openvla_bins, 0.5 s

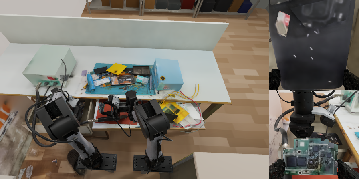R -177 109 845, -99 6 15, 4 -83 55, 66. L -378 178 908, 0 56 83, 100 5 -4, 77. Camera 874, 2 -54 -84

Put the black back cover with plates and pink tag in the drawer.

128 128 128 128 128 128 134 131 146 159 132 130 127 164
